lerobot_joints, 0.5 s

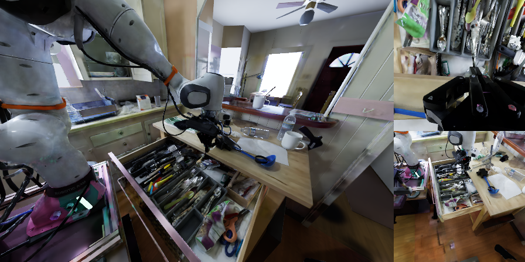R joints -4 11 -20 -123 5 133 -41, 512 -227 62, 0 0 -100, -23 97 1, 5. Camera 162 -539 405, 59 67 -46, 76 -65 3
{"j1.pos": -4.1, "j2.pos": 10.9, "j3.pos": -20.2, "j4.pos": -122.6, "j5.pos": 5.3, "j6.pos": 132.7, "j7.pos": -41.4, "grip.pos": 6}

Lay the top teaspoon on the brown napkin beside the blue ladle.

{"j1.pos": -0.7, "j2.pos": 15.5, "j3.pos": -17.6, "j4.pos": -111.1, "j5.pos": 3.1, "j6.pos": 123.3, "j7.pos": -36.2, "grip.pos": 0}
